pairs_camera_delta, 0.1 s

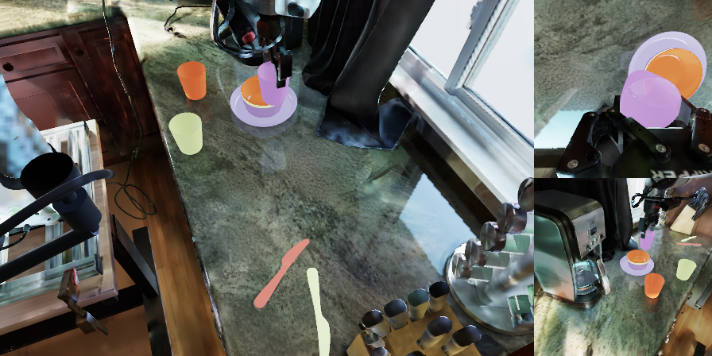R 17 -239 834, 2 59 81, -35 -75 56, 77. Camera 679, -1 -60 -80

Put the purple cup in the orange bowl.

position x=-18 y=-30 z=+10 rotation rx=-0.5 ry=-0.5 rz=+1.6 grip=-40
